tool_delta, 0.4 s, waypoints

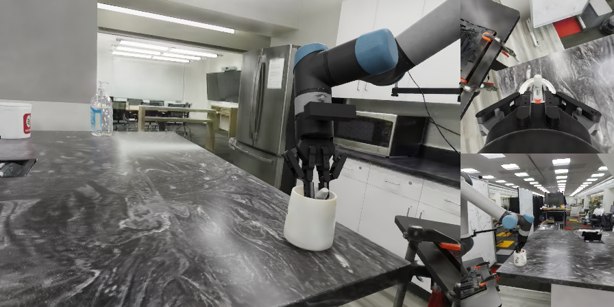R 185 172 526, 6 92 -38, -99 0 -15, 19. Camera 283, 2 20 98, 100 -8 0

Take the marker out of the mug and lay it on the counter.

R558510411500495500481
